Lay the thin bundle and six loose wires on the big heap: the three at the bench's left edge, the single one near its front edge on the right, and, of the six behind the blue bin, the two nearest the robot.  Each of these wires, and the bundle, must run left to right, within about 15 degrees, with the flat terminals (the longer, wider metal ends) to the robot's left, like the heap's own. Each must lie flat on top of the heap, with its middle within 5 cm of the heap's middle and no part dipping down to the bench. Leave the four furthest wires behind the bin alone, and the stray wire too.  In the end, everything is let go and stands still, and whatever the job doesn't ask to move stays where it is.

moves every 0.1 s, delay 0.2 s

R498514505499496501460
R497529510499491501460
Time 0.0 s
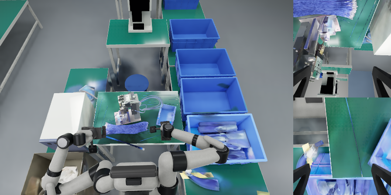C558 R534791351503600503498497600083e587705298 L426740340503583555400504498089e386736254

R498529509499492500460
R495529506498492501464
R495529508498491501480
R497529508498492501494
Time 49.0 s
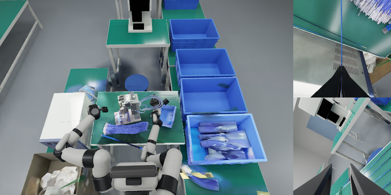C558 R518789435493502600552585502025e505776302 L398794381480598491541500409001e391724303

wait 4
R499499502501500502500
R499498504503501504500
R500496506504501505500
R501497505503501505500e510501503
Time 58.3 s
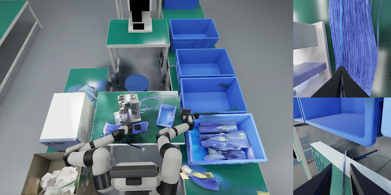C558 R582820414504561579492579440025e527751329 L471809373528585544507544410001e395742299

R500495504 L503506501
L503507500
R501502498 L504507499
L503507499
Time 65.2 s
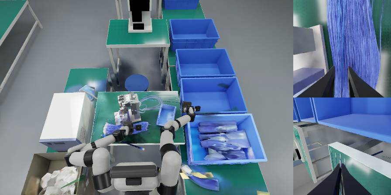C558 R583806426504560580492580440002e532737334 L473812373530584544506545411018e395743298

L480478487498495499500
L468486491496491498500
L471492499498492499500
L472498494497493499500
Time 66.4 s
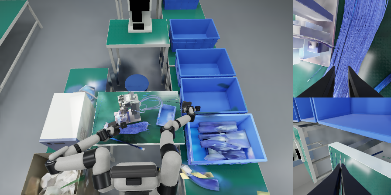C558 R583806426504560580492580440002e532737334 L443804365527587542537531412018e383722287

L467496506498488497500
L465497505497487498500
L463498509497486499500
L465498512496484497500
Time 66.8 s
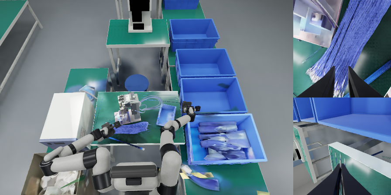C558 R583806426504560580492580440002e532737334 L431804365524588541551525418018e382716285

L474497512498488499500
L478497514497488500500
L477500516495484498500
L474500525495481499500
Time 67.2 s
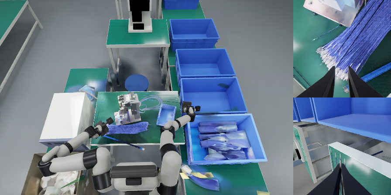C558 R583806426504560580492580440002e532737334 L422805368519590539564519425018e382715285

L480500526495482499500
L488501528494483498500
L490501530494482498500
L492502532494482497500
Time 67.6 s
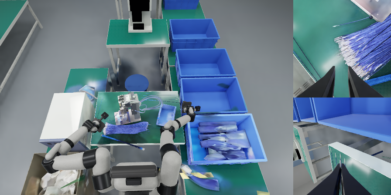C558 R583806426504560580492580440002e532737334 L411806376510593534582512443018e385721291

L494503532494483497500
L493503532493482497500
L494504532494482496500
L494504531495484496500
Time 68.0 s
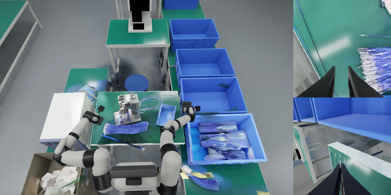C558 R583806426504560580492580440002e532737334 L405809387504597526594506466018e391730302

L494506527496487497500
L496504522497490496500
L498504516499493497500
L497504511500496498500
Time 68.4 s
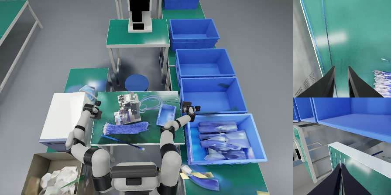C558 R583806426504560580492580440002e532737334 L400813397503598520599500485018e400735313

L496505507501497499500
L496503507501497499500
L497501507
L499502505
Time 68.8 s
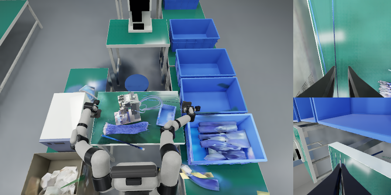C558 R583806426504560580492580440002e532737334 L397815399502598519600500491018e405735317

L500500506501499499500
L499500506
L499500506501498498500
L500499506
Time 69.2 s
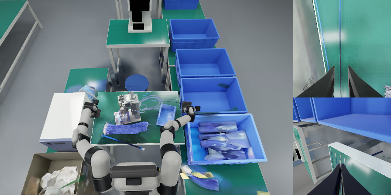C558 R583806426504560580492580440002e532737334 L396817399501598518600500492018e407735319

L501498505
L502498504
L502497504
L502497504
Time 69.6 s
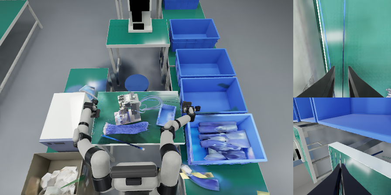C558 R583806426504560580492580440002e532737334 L395818400502598518600499494018e408734320

L502497504
L502497504
L501498503
hold
hold
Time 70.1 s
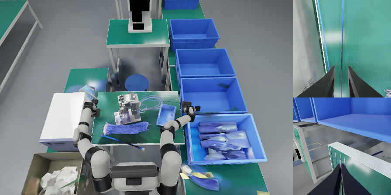C558 R583806426504560580492580440002e532737334 L395817401503598519600499494018e408734320

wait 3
L500502500
L500504500
L500506499
L501507499
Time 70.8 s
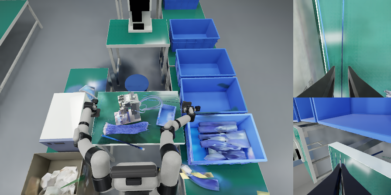C558 R583806426504560580492580440002e532737334 L395818401503598520600498494018e409734321

L501507499
L501507498
L501507499
L500506499
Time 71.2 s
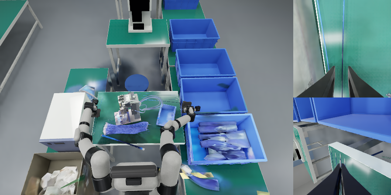C558 R583806426504560580492580440002e532737334 L395819402503598520600499494018e409735321

L501507498
L501507499
L501509498
L501509498
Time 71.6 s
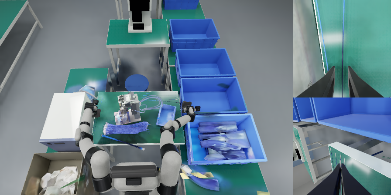C558 R583806426504560580492580440002e532737334 L395821402502598520600499494018e410735322

L501507497
L500500500
hold
hold
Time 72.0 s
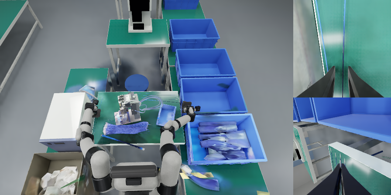C558 R583806426504560580492580440002e532737334 L395821402503598520600499494018e411735322

L500502499
L500503498500500500495
L500503499500500500495
L500505498500500500495
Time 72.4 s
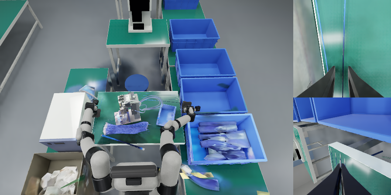C558 R583806426504560580492580440002e532737334 L395821402503598520600498494015e412735323

L500504499500500500495
L500503499500500500495
L500503499500500500495
L501503498500500500495
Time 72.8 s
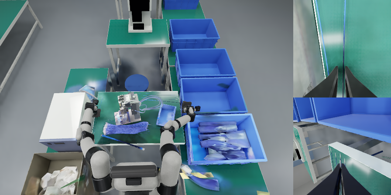C558 R583806426504560580492580440002e532737334 L395821403502598521600499494004e412735323

L501503498
L500500500
hold
L502498501
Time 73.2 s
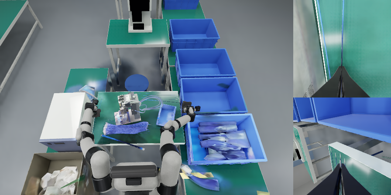C558 R583806426504560580492580440002e532737334 L395821403502598521600499494001e412735323

L502498500501500500507
L501497501
Le498500498
L496498499
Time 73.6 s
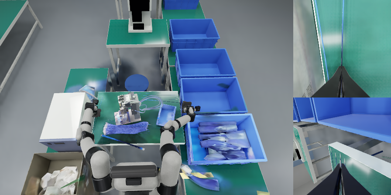C558 R583806426504560580492580440002e532737334 L396821403504597522600497494001e412735323

L496498499
L496499500
L498499500
L501498501
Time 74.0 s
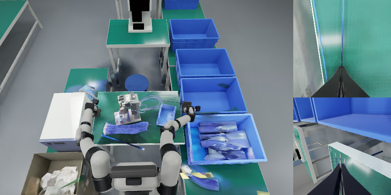C558 R583806426504560580492580440002e532737334 L396821403504598522600498494001e411735322

hold
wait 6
L500495500500500500509
L500490500
L506478493503500500500
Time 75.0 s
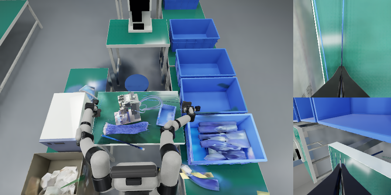C558 R583806426504560580492580440002e532737334 L396821403503598521600498494001e409736320

L512470484506500500500
L505482485504500500500
L492502488
L492506495
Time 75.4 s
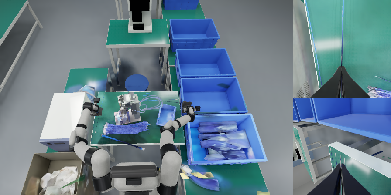C558 R583806426504560580492580440002e532737334 L402810401505596528600498492001e402736314

L498500500
L498499501
L498499501
hold
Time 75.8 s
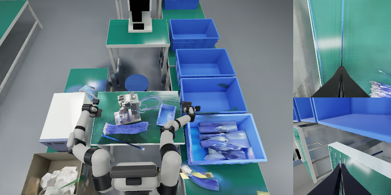C558 R583806426504560580492580440002e532737334 L400811399504596527600498493001e400737312

hold
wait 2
L496488489495506500500
L493476477490512500500
L488467471490515500500
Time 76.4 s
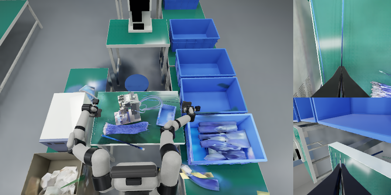C558 R583806426504560580492580440002e532737334 L400812397505597524600497491001e399734311

L490462475494516500500
L493473468496515500500
L494481465497513500500
L496485467498512499500
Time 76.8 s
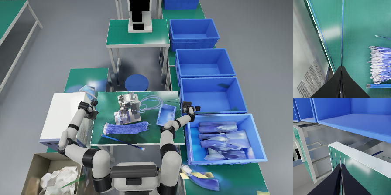C558 R583806426504560580492580440002e532737334 L396800385509599511595495470001e392722306

L498488465498512499500
L499486466500513498500
L499488465500512498500
L498490464500512498500
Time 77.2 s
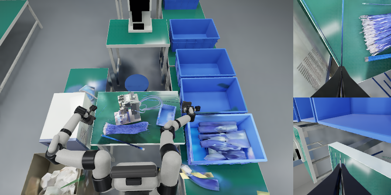C558 R583806426504560580492580440002e532737334 L397795372513599508589492454001e386711295

L500490463501512498500
L500491463501512498500
L502491462501513498500
L506492462501514498500
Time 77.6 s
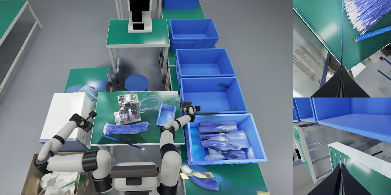C558 R583806426504560580492580440002e532737334 L397791356518598507578490438001e384698281

L506494470501511499500
L510496477502512500500
L518497478504515500500
L527500481505516500500
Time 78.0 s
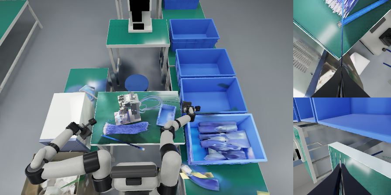C558 R583806426504560580492580440002e532737334 L398789347518598507568493427001e386690273

L526501488506515502500
L532503500509514503500
L537506505509514503500
L527506504506509501500
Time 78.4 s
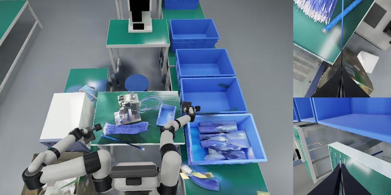C558 R583806426504560580492580440002e532737334 L408789342517598512550502414001e387687270

L529508507505508500500
L531510511507509502500
L537510512508510501500
L538510512507509500500
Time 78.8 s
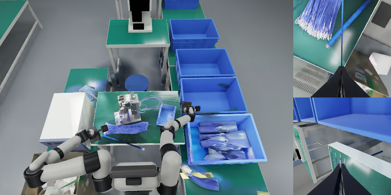C558 R583806426504560580492580440002e532737334 L417791348514597520539514409001e385691273

L534511515508508502500
L537511516508508501500
L540511516508509500500
L538512516508509500500
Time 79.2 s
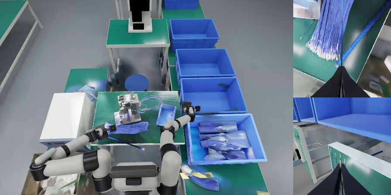C558 R583806426504560580492580440002e532737334 L431795356513594531526527407001e384702281

L537512516508508500500e507524525
L535514515508507500500e510522525
L534510521510508501500
L535505526512509501500
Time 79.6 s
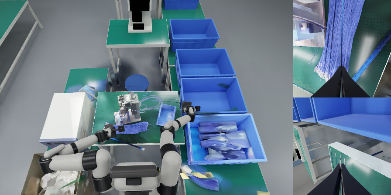C558 R583806426504560580492580440002e532737334 L444801362515591539515537408001e386713290

L530512515507507500500
L524515509505505500500
L520515507504504499500
L516511504503503499500
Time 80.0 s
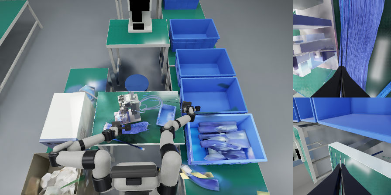C558 R583806426504560580492580440002e532737334 L452804370517586548507548413001e389720296

L510511501
L506511499
L504512497
L505510498
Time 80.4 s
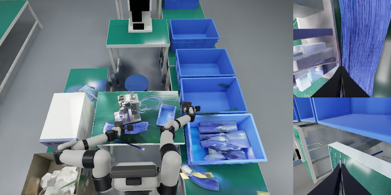C558 R583806426504560580492580440002e532737334 L454808372518585551506550414001e391725299

L506508498
L506507498
L505506499
L505507499
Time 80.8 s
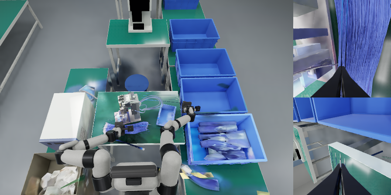C558 R583806426504560580492580440002e532737334 L454811372518585550506550414001e391727299

L505506499
L505503498
L504501498
L504500499
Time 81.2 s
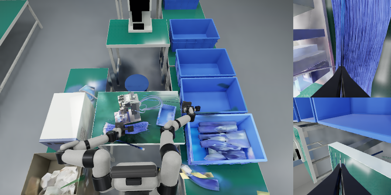C558 R583806426504560580492580440001e532737334 L455813372518585550506550414001e392728299

L504500499
L504501498
L503500499
L503501498
L502501499
L501501499
